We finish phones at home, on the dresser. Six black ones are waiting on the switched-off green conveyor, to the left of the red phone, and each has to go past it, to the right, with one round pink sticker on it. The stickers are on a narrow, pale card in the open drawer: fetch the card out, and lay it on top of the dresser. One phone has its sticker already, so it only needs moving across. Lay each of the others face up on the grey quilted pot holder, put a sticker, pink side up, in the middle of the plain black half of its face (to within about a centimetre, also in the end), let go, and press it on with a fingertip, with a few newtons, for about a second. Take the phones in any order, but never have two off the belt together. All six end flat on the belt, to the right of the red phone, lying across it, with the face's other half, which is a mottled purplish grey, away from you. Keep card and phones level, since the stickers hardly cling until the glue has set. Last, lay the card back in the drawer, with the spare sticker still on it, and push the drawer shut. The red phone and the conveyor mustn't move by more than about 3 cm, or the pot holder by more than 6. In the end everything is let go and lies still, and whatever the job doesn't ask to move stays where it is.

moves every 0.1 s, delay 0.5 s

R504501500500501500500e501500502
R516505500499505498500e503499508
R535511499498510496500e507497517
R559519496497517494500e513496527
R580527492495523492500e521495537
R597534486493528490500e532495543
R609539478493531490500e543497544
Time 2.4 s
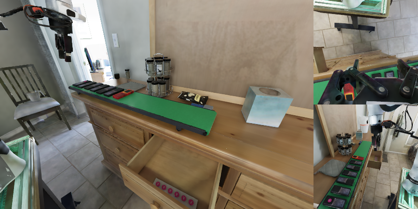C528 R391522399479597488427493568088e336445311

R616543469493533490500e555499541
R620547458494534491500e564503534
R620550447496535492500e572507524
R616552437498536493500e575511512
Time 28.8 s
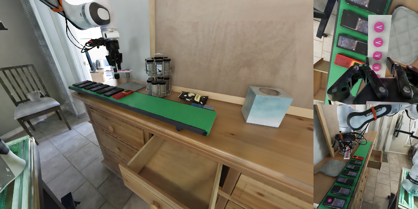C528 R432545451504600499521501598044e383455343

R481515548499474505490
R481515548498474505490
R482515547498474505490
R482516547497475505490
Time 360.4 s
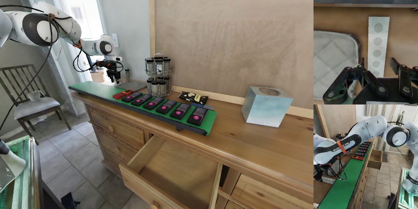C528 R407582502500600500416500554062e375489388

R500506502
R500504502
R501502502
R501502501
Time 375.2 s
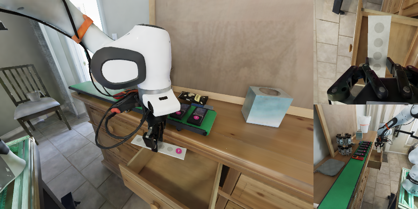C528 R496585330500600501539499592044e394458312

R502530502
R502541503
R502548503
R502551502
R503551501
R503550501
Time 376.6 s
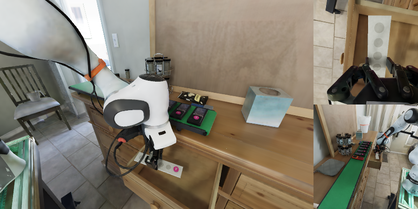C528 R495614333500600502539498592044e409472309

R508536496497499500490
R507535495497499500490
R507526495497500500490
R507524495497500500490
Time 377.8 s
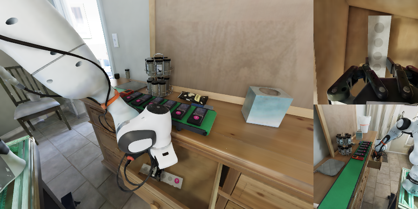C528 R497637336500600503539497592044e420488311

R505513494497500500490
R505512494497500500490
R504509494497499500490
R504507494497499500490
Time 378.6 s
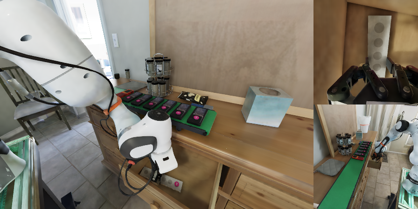C528 R498643336499600503539497592044e422492311

R502504497
R501502499
hold
hold
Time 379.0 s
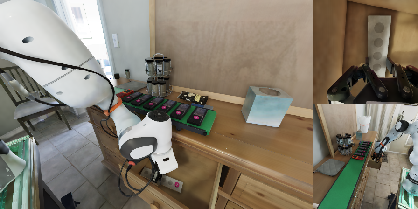C528 R498643335500600502539498592044e423492312

hold
hold
hold
hold
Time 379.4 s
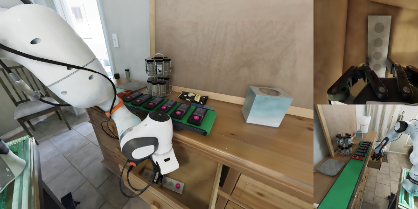C528 R499644335500600500538500592044e423493313

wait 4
R498503500
R498506500
R499509500
R499512500
R501510500
R502507500
R504504500
R504503500
R504502500500500499515
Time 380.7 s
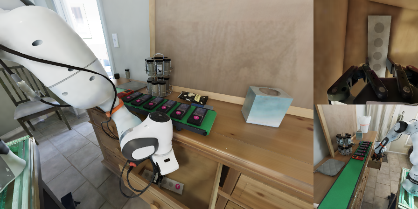C528 R498645334499600500539500592044e423494313

R503502500500500499515
R503503500500500499515
R502502500500500499509
R502502501
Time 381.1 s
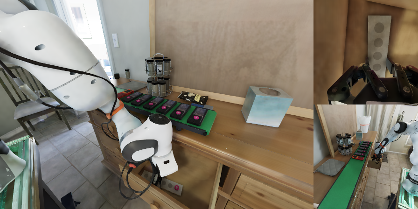C528 R498647334499600500539500592044e424495313

R501501501
hold
hold
hold
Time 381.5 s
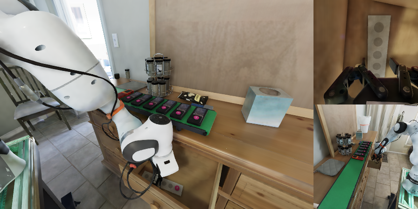C528 R498647334499600500539500592058e424495313

hold
hold
R499494499
R498489498
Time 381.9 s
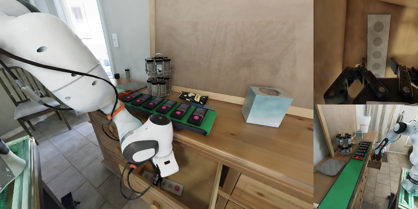C528 R499647334499600500539500592059e424496313

R497482497
R497476496
R495470496
R491467495
R487462496
R485458497500500503500
R483455497501500504500
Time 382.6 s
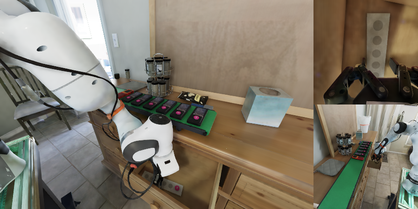C528 R500646334501600500539500592059e424494313

R482453497501500504500
R479455495502500504500
R476457492502500504500
R474458491502500504500
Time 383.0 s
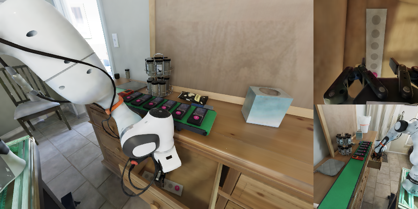C528 R502640333503600499539500592059e422491313

R474459491502499504500
R475458493502498504500
R476458494502498504500
R477462496502498504500
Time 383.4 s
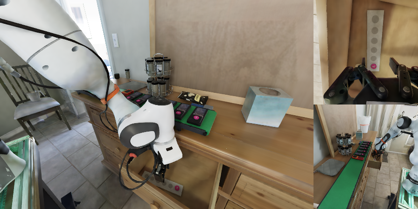C528 R502628332504600498539500592059e417482312

R478466497502498504500
R480475499502498504500
R481483500502497504500
R482489501503497504500
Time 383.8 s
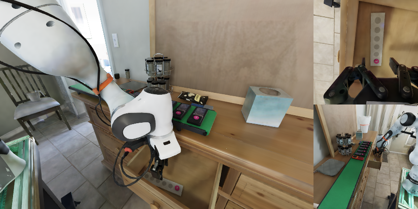C528 R500619329504600498540500591059e413476311

R483492502503498504500
R485493502503498504500
R486493502502498504500
R488492501502498503500
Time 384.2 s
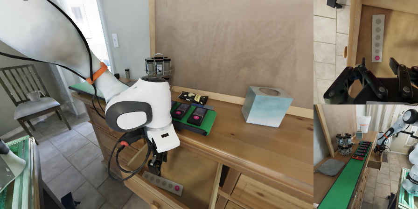C528 R499611327504600498541501591059e408471310

R492493500
R495496500
R498499500
hold
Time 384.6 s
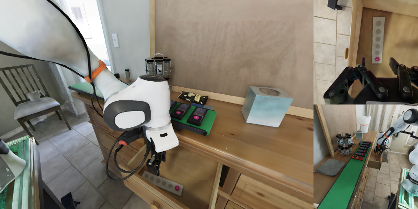C528 R497611328502600499540500592059e407470310

R501502501
R502502500
R502501500
R503501500
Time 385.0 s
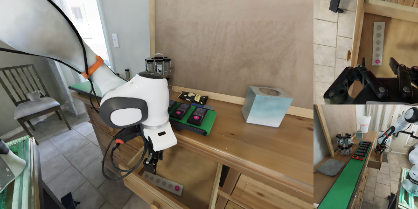C528 R494609328500600500539500592059e406468309

R503501500
R503501500
R503501500
R503501500
R498500497501500499460
R493499494502500499460
R484497487504501498460
R475495482506501497460
R469494473508504495464
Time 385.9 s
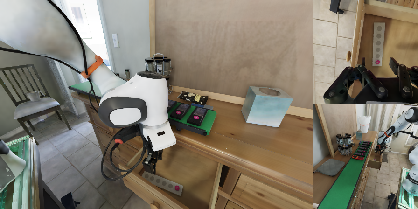C528 R494609328500600500539500592059e405468309

R465493467508507494474
R465495463508509493483
R465497463507511493493
R471507471507510493500
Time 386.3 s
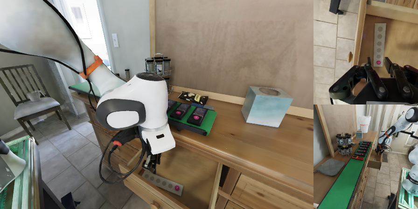C528 R492610325500600504540497592027e404467306

R476516478507508493500
R485524490506505494500
R493531499506503494500
R502533508506501494500
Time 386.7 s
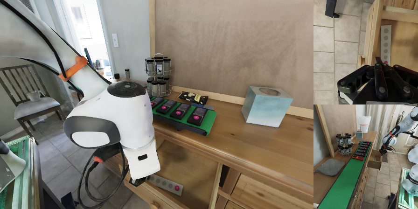C528 R484610314505599513548486587000e398464299

R507533513507500494500
R512526517507500494500
R516518518507500493500
R519510517507501493500
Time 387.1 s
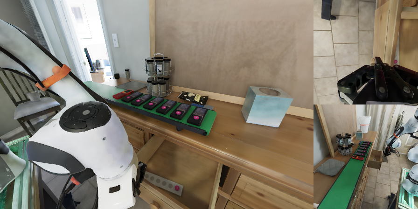C528 R478615307510598518553479582000e396465293

R520505517506501494500
R519502516506501494500
R518502516506500494500
R521502520507500493500
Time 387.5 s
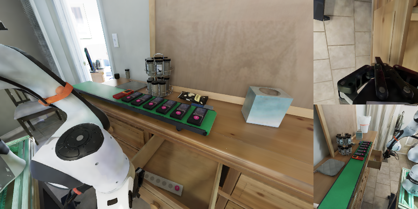C528 R478623311514596524552472581000e400471287

R525503526509501492500
R530504534511501491500
R533504539513501490500
R535505542514501489500
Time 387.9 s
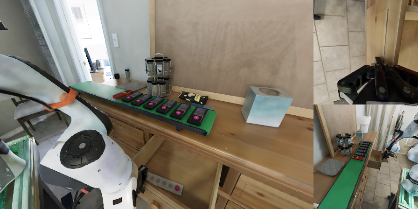C528 R481624315517594529551466579000e401475283

R535506543515501488500
R535506543515501488500
R535506543515501488500
R535505543515501489500
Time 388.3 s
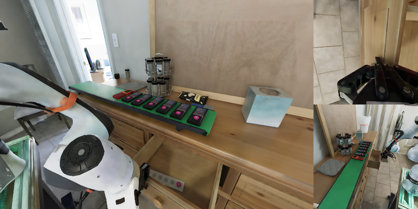C528 R484624319521591535549459577000e401479279

R535505543515501488500
R535504543513501489500
R534504542512501490500
R534503542508501493500
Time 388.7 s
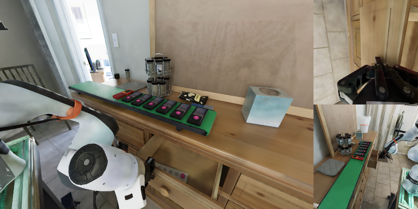C528 R491626330529584547545445570000e403491271

R533502542505501495500
R532502541503500496500
R532502540501500497500
R529502537
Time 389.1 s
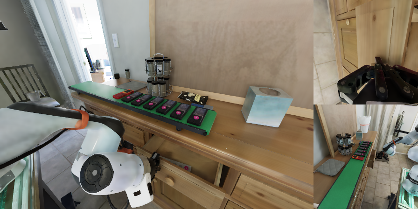C528 R497627339534576555542435564000e405501266

R526502533
R524502529500503499500
R522502526500503499500
R521503525500503500500
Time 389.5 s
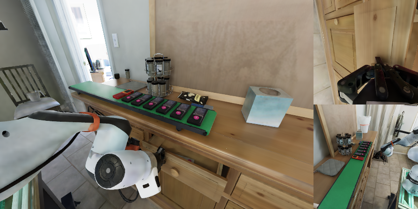C528 R504627349536572560538430561000e409509268

R520503525500503500500
R517504520500504500500
R516504519500504500500
R517502522500503500500
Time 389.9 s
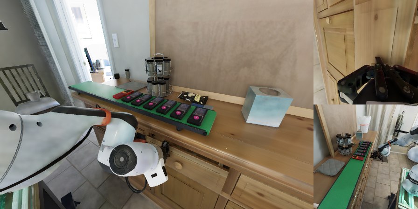C528 R508627357536571561537429561000e413511273

R518501525
R518501526
R518499529
R519498532
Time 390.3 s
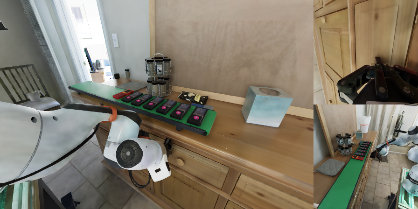C528 R511627359536571560537430560000e415512276

R520497535
R521496538
R520495539
R500500500500500500500
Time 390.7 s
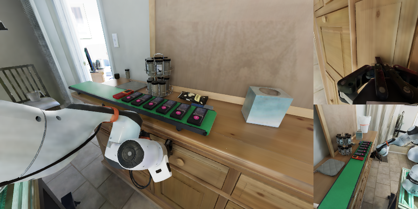C528 R512629359536572559538430561000e416512277

hold
R497499496
R497500497
R496501497
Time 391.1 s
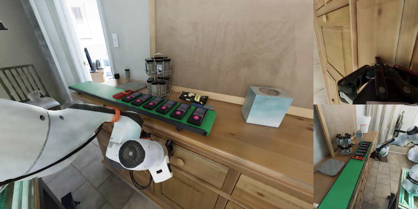C528 R512629359536572559539431561000e416512277

R491500494
R486498491
R479496485
R474495480
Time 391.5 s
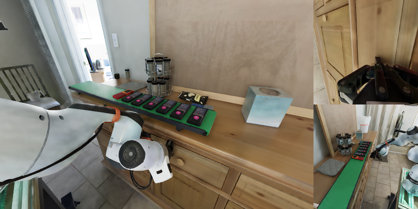C528 R513629358537572559539431561000e416512277

R470493476
R468491475
R467485474497498502540
R468481474495498503540
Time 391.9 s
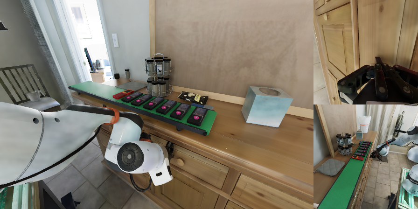C528 R512629355537572559539430560000e414512274

R468475474492497504540
R468472474491497506540
R468470474490498507540
R468470472490499508540
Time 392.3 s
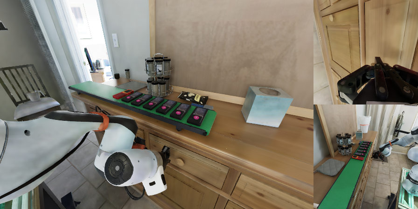C528 R506628347538571559540430559003e409510268

R471474476491500508540
R473479480492500507539
R479486487494501506530
R484492494496501505522
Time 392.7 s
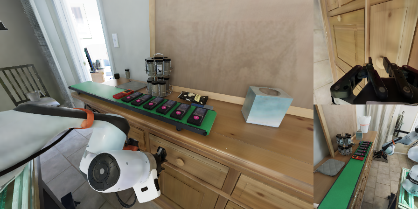C528 R501621339536575556540434563039e404500266

R488496498498502504512
R490498499498502503500
R492498499499502503500
R493498498499502503500
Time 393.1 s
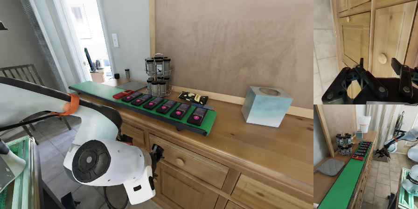C528 R497616333533579552541439568071e400490268

R494498498498501502500
R495498497
R497499498
R498501498
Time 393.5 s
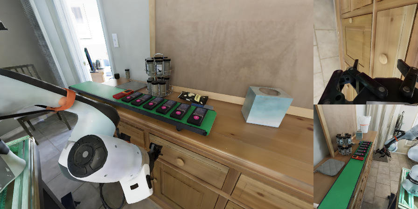C528 R495615333531581550542441569088e399487269

R500502499
R501503500
R501502501
R502502501
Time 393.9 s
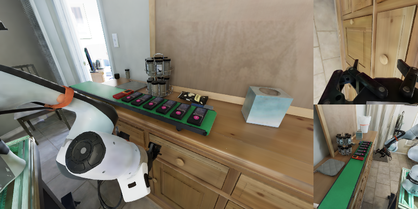C528 R493614332531581549544442569088e398485270

R502501502
R502501502
R502501501
R502501500
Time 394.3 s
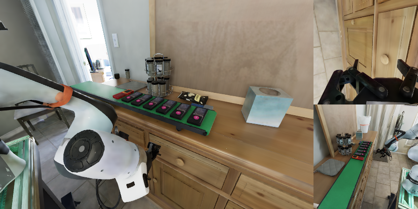C528 R493614332530582549544443569088e398484270

R503501500
R503500500
R503500500
R503500500
R502500500
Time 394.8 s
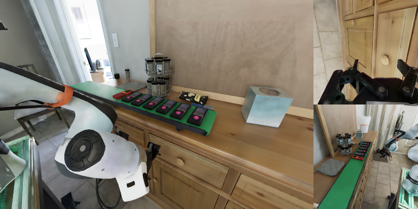C528 R492614332530582549544443570088e398484270

hold
hold
hold
hold
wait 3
